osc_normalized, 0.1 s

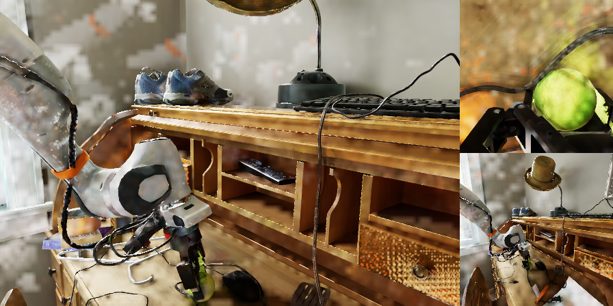R 702 -226 31, 16 -23 -96, 83 56 0, 61. Camera 236 -655 453, 78 59 -18, 61 -80 1

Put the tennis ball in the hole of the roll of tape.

[0.000, 0.000, 0.000, 0.000, 0.000, 0.000, 0.47]
